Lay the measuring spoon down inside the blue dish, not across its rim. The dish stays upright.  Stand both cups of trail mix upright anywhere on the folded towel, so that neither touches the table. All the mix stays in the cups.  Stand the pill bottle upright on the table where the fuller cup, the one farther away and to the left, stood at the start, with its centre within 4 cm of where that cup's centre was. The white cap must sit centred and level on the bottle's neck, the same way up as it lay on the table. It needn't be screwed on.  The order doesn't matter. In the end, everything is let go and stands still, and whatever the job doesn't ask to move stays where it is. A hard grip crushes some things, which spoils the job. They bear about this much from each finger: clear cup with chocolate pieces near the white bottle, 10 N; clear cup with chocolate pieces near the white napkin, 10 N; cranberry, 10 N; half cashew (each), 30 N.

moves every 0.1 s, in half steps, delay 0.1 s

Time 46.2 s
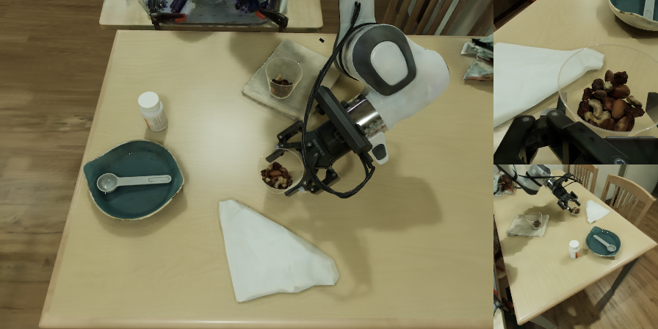C564 R515646314422550463458502591079e525543426

R496490505505498504500
R498498504505498504500
hold
hold
R499496498
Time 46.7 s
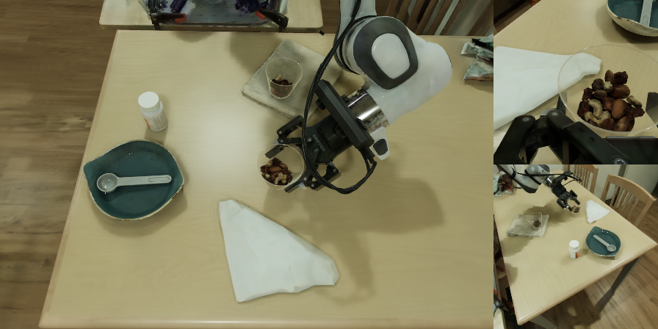C564 R515645315422550463457501590079e525541427

R499496498
R499496498
R499496498
R499496498
R499496498
hold
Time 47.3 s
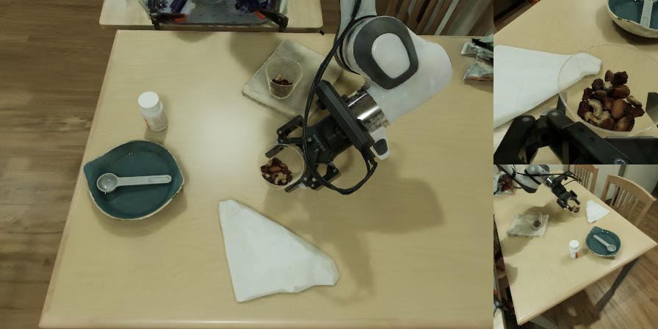C564 R515645315422550463457500590079e525541427

hold
hold
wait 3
R503490505
R505476513
R513444539
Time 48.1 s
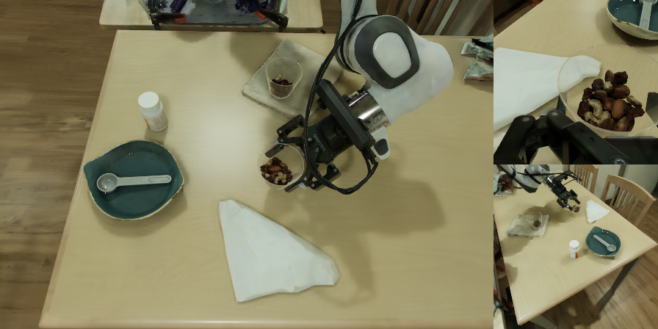C564 R515643315421549463457500590079e525539428

R520416567
R529410606
R533414633
R534440658
R531464669
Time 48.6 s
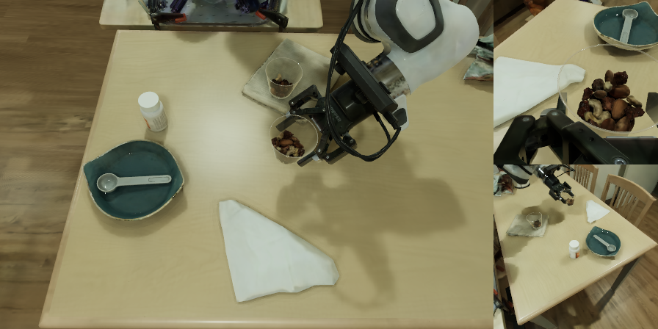C564 R522628331421549463457499590079e524527437

R529484675
R526496674
R525498672
R524500671
R524498671497504495500
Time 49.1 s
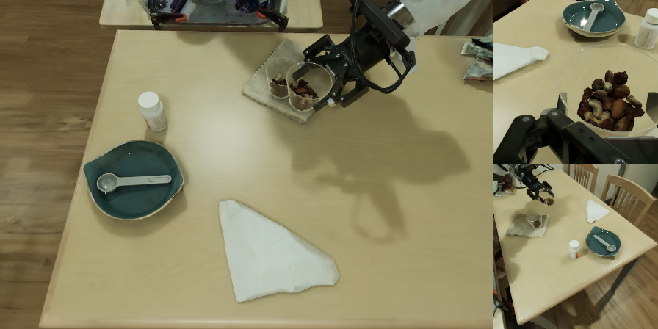C564 R530627356421548462455498589079e523516449

R524498671499506494500
R526498670499506494500
R525500668499506494500
R524518662499506494500
R522538654499506494500
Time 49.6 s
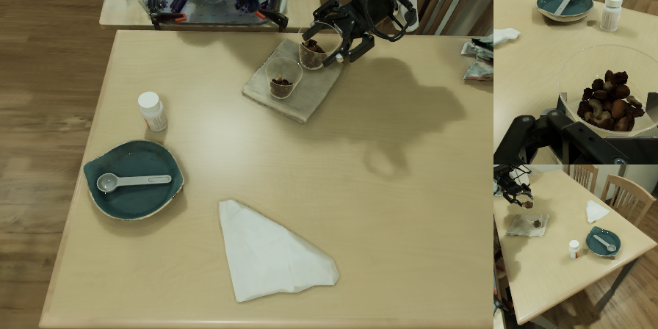C564 R538628385421548461455498589079e523511458

R509578612498506497500
R499610574498506497500
R491614537498508497500
R491614517500508496500
R497596506500508496500
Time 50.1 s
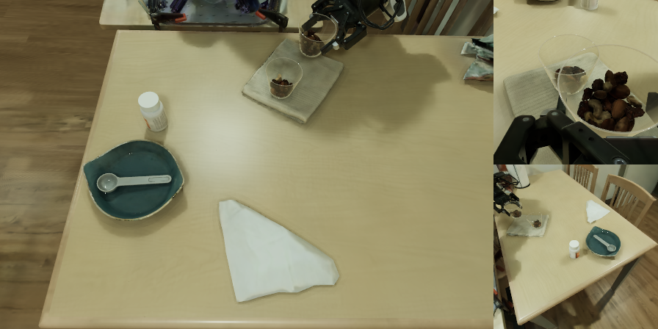C564 R539641400421548461455498589079e527513460

R503578501499506494500
R507562496498506492500
R507552496498506492500
R506540494496506493500
R506530494496504493500
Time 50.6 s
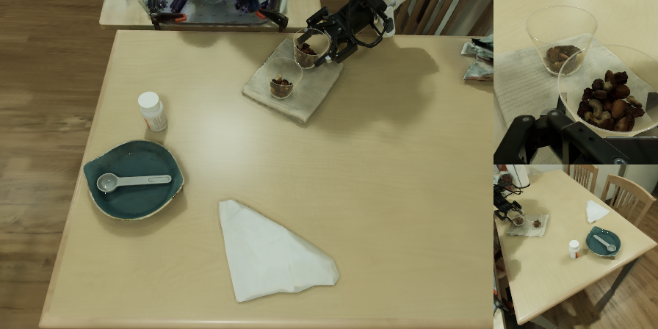C564 R539650401421548462456497590079e532518457

R504526495496504493500
R504522495498504492500
R502520496498504492500
R502520496499504494500
R501518497498504497500
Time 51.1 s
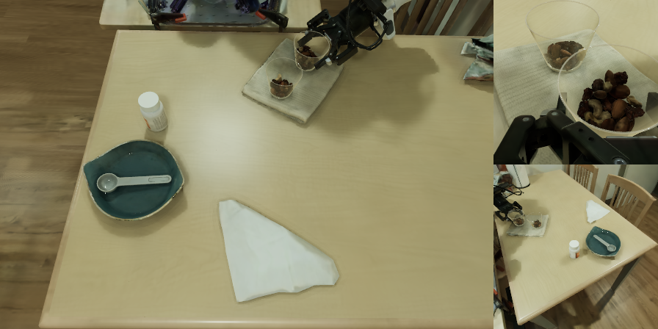C564 R540651400421549462456499590079e533519457

R500514500
R501510502
R501506502
hold
hold
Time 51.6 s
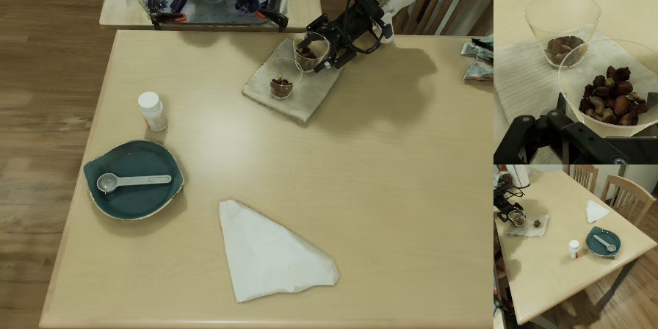C564 R540653400421549463457500590079e533521456

R500498504
R500498504
R500498504
R499498503
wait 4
R511488507500498500509
R524478514500498500509
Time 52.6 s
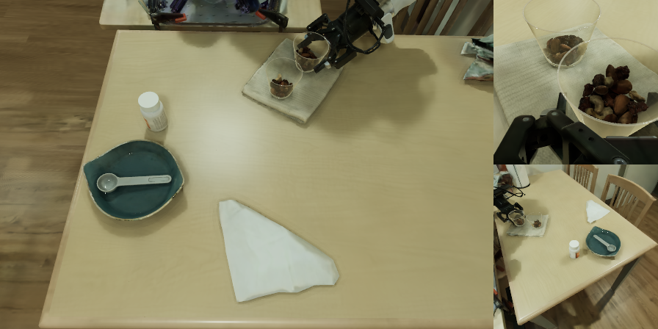C564 R540653400421549463458500591081e533520457

R549452525500500500507
R568428534
R559392531503500501500
R544366523503500498500
R471378489505502497500
